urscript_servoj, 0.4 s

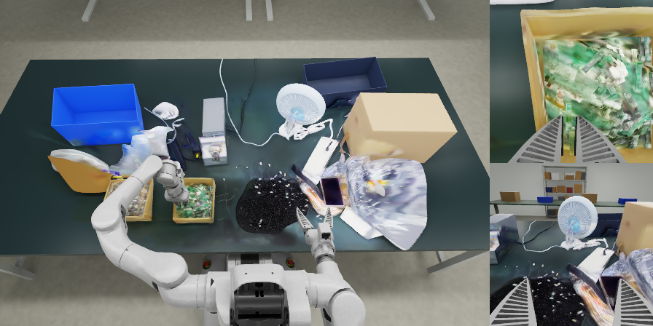R joints -143 3 9 -167 4 -24 6, 360 -261 233, 94 -1 -35, 0 -100 3, 119. L joints -5 64 89 -89 -141 65 55, 465 326 56, 2 -1 -100, -6 -100 0, 17. Camera -126 37 1401, 52 -1 -85, -1 -100 1
servoj([-2.4932, 0.0603, 0.1505, -2.9079, 0.0673, -0.4234, 0.1007]) # right
rq_move(2) # right
servoj([-0.0878, 1.1247, 1.5598, -1.5453, -2.4623, 1.1300, 0.9567]) # left
rq_move(218) # left

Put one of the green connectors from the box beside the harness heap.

rq_move(3) # right
servoj([-0.0755, 1.1275, 1.5350, -1.5512, -2.4844, 1.1370, 0.9879]) # left
rq_move(219) # left
